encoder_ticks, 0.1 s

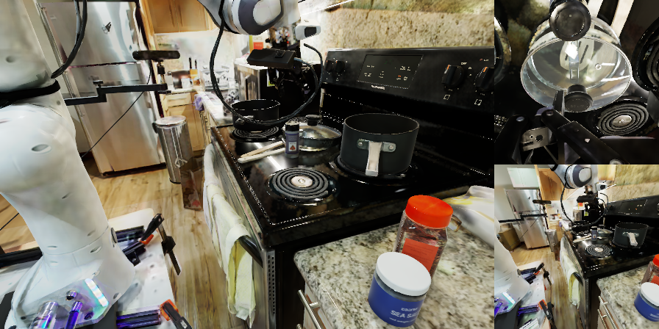R joints 6 0 5 -121 12 141 -16, 614 139 160, 31 18 -93, -36 93 7, 81. Camera 149 -483 307, 38 82 -44, 89 -45 -6
2116,2044,2104,670,2184,3651,1867,81

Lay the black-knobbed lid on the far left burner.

2111,2134,2102,737,2222,3722,1797,80
